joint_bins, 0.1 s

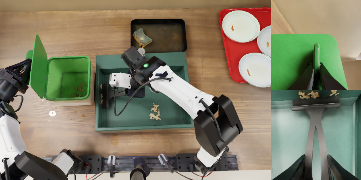R joints 39 107 81 -51 -15 -48, 283 34 113, 1 34 -94, 100 -3 1, 31. L joints 46 75 45 6 72 -56, 329 360 285, 88 -46 -11, 2 -20 98, 9. Camera 30 4 900, 31 1 -95, -2 -100 -1

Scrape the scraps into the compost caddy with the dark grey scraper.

119 122 112 145 112 123 0 128 128 128 128 128 128 0
